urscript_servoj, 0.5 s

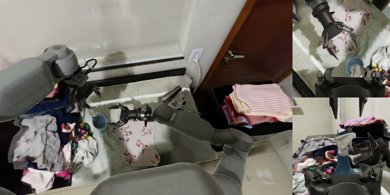R joints -20 44 -33 103 52 -8 -27, 454 120 172, 20 96 -20, 98 -21 -1, 89. L joints 98 67 -64 -89 -51 -13 69, 478 150 296, -5 -12 -99, -73 68 -5, 67. Camera 104 -32 958, 47 -9 -88, -18 -98 0
servoj([-0.3488, 0.7706, -0.5786, 1.8013, 0.9000, -0.1392, -0.4626]) # right
rq_move(0) # right
servoj([1.7105, 1.1613, -1.1104, -1.5453, -0.8872, -0.2328, 1.2100]) # left
rq_move(63) # left

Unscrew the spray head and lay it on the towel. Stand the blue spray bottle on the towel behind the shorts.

servoj([-0.3471, 0.7686, -0.5787, 1.8003, 0.8992, -0.1386, -0.4572]) # right
rq_move(1) # right
servoj([1.6732, 1.1210, -1.0956, -1.6432, -0.6195, -0.4520, 1.1562]) # left
rq_move(68) # left
